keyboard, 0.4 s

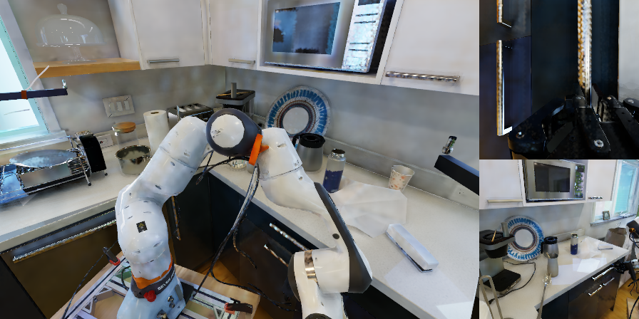R 306 699 519, 39 47 79, 37 -87 33, 17. Camera 626, 0 47 88, 100 0 0

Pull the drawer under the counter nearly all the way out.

> a40 s36 k5 j6 x17
